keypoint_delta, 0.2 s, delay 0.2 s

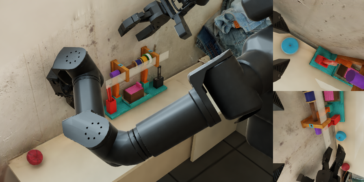R -39 598 1072, -74 67 5, -52 -53 -67, 108. L -180 803 935, 10 94 33, 94 1 -33, 59. Camera 904, 0 61 79, 100 0 0

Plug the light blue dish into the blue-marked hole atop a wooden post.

R500500500 L496511501507500499499501502
